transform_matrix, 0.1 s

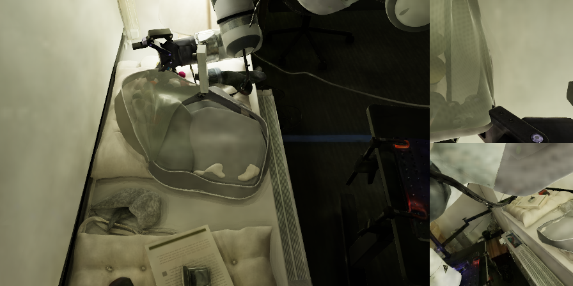R 883 -161 197, 90 43 -1, 2 0 100, 88. Camera 582 513 744, 8 -62 -78, -99 -13 0
matrix: -0.426 0.016 0.905 0.883 0.905 -0.004 0.426 -0.161 0.011 1.000 -0.012 0.197; gripper: 0.088

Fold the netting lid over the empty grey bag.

matrix: -0.420 -0.042 0.907 0.875 0.907 0.005 0.420 -0.156 -0.023 0.999 0.036 0.216
